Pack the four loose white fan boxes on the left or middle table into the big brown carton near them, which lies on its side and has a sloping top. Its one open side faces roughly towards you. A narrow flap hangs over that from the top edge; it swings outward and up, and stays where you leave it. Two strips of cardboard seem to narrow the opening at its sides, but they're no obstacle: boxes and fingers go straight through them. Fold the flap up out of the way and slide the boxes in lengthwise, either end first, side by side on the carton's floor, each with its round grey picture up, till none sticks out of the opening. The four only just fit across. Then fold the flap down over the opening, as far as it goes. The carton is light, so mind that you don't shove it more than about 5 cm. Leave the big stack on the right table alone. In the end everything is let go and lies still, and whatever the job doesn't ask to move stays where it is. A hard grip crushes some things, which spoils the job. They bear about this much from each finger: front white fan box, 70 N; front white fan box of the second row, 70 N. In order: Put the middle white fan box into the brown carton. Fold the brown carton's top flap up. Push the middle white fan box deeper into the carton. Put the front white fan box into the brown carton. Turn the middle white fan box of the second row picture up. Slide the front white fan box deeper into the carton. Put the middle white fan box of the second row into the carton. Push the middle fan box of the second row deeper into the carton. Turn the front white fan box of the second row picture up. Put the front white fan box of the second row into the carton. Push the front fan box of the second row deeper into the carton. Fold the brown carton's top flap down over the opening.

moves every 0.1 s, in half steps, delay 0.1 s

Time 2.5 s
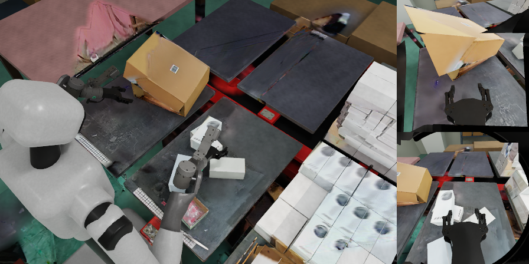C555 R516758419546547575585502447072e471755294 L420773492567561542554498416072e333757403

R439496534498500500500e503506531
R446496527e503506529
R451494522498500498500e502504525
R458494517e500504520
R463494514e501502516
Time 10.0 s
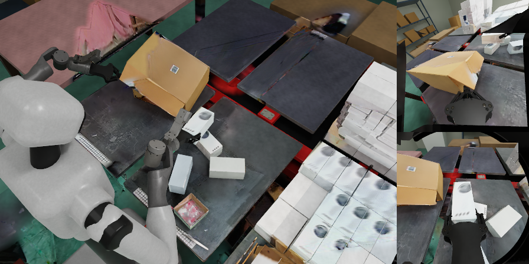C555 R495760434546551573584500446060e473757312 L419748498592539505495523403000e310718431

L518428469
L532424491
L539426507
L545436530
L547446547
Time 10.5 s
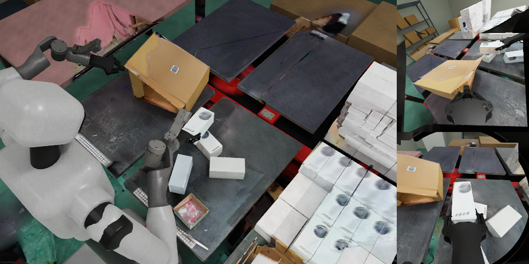C555 R495760434546551573584500446060e473757312 L426733495592540504494522403000e310712434

L541466564
L543476565
L532484546
L521494540
L516510546
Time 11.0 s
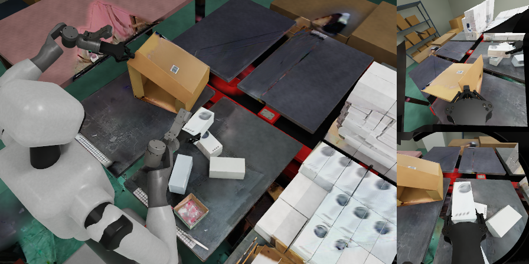C555 R495760434546551573584500446060e473757312 L435727508592540504494523403000e322715443

L493492525
L468466498
L456462494502500500540
L465480500502500500540
L477488502500500500540
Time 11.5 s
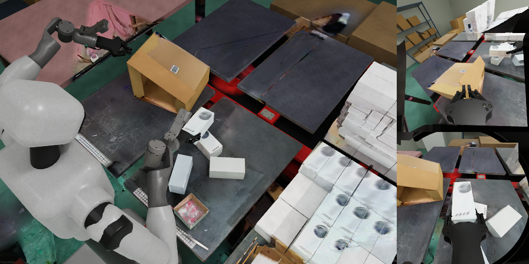C555 R495760434546551573584500446060e473757312 L429723511592539504495523403027e323714444

L482490501500500500540
L484490501500500500532
L486492501500500500520
L487490502500500500506
L487490502
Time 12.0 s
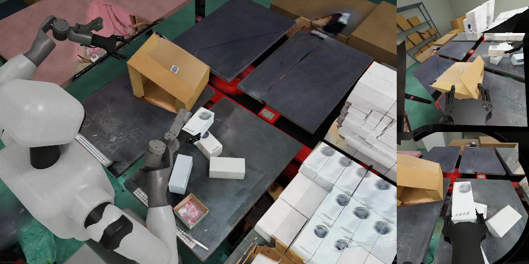C555 R495760434546551573584500446061e473757312 L426721511592540504494523403071e320712443

L487490504
L489494502
L494498501e492488499
Le494490499
hold
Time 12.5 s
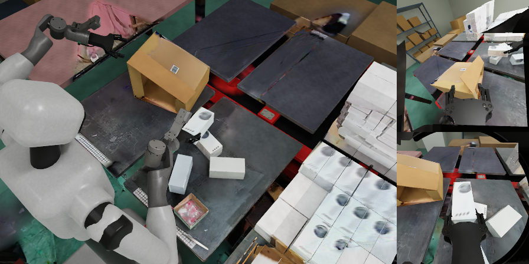C555 R495760434546551573584500446061e473757312 L424720511592540504495523403071e319710443

hold
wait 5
R460508519497488504490e504498513
R371522552488458508490e513494541
R299532566480436509490e519488564
R330522545485446503490e516488558
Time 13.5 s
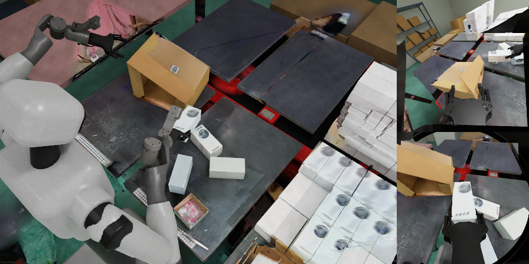C555 R478763440530557577593501463061e474756315 L424720511592540504495523403071e319710443

R422506519494474499490e507494528
R485502503
hold
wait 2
R503510509498502502490
R505518517
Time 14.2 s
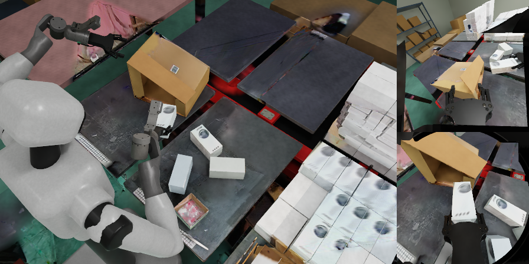C555 R463766444516561578598500480061e476755322 L424720511592540504495523403071e319710443

R504522521500504500490
R503516515
R500518514498502500490e520488516
R505518519500504500490e521486518
R509520520
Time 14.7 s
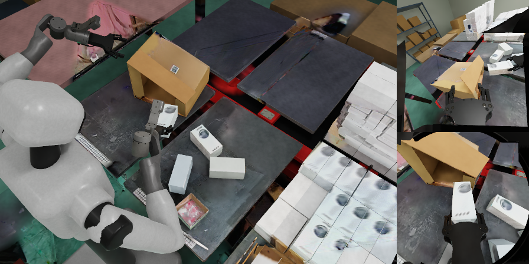C555 R464770449518561577597501477061e477754325 L424720511592540504495523403071e319710443

R505518515498504500490
R505516519
R504516523502504500490
R508518524502506498490
R503516519
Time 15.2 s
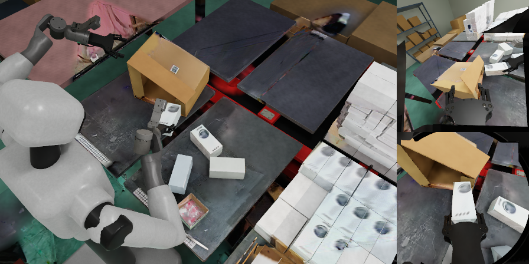C555 R465774453521561576596500473062e477753329 L424720511592540504495523403071e319710443

R502512521502504498490
R506512523504506499490
R504516525504504501490
R504512521502504498490
R506510521502506498490
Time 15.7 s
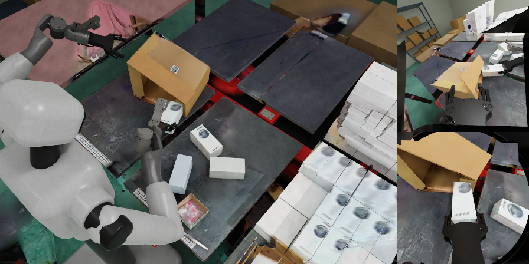C555 R467778459525559577595500469062e476753333 L424720511592540504495523403071e319710443

R506508525504506499490e503492519
R510510526504506499490e506490521
R508508522505504497490
R506506521505504497490
R508508526504504499490
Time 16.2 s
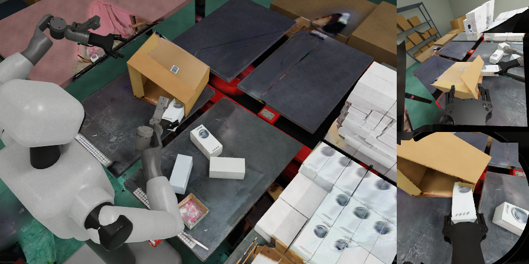C555 R469780465530556578593500464062e476751337 L424720511592540504495523403071e319710443

R509508528504504499490
R508506522505504497490
R509506520505504497490
R510508522504504499490
R511508520504504499490e507488519
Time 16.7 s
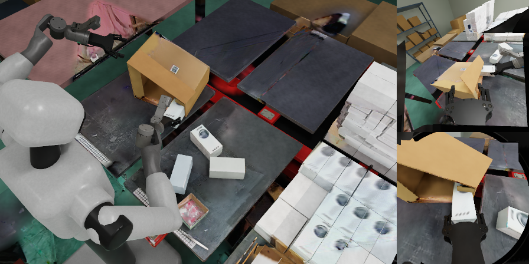C555 R472782470533552579592500461062e474750341 L424720511592540504495523403071e319710443

R509510518505504497490e509488518
R513510517505502495490
R508508510502502498514
R502502502500500500511
R500500502500500500510
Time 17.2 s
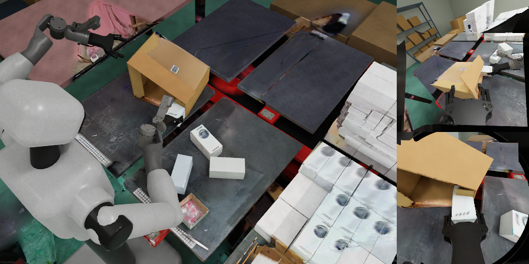C555 R474784473536549579591500459069e475749343 L424720511592540504495523403071e319710443

hold
hold
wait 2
R494500489
R488500478
R485502469
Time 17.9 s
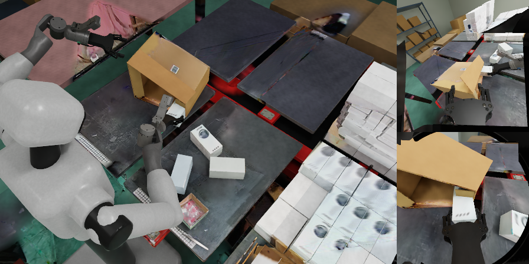C555 R473783473536549580591500459072e475749343 L424720511592540504495523403071e319710443

R488504467
R491504480
R491510480
R490512476e513500486
R489516472500502502500e513500482
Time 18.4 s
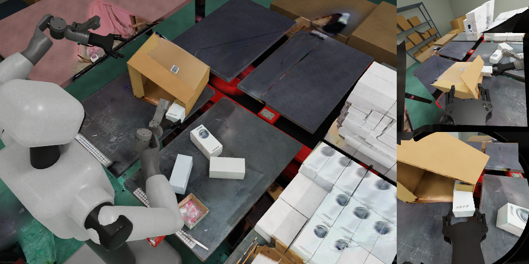C555 R471783467536549580591501459072e476751339 L424720511592540504495523403071e319710443

R490510476
R492506486500500500460
R493508495500498500460
R496506499500500500462
R498506500498500500481
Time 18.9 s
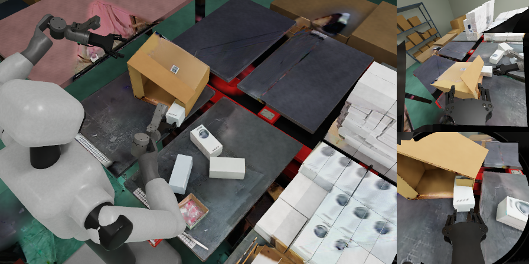C555 R469785464536549580591501459031e477751336 L424720511592540504495523403071e319710443

R496506501498500500492
R496504501
R502504511
R510504522502500500500
R513500529
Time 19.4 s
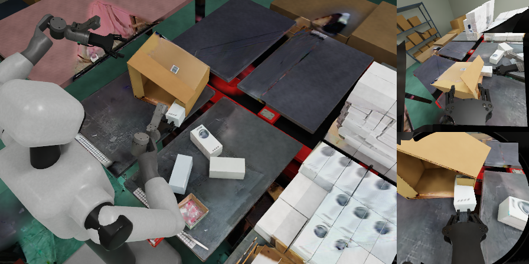C555 R469786465535549580591501459024e476751338 L424720511592540504495523403071e319710443

R514500525e508486522
R514498525502500502500e510484524
R514500527
R516500527
R514500527502502502500
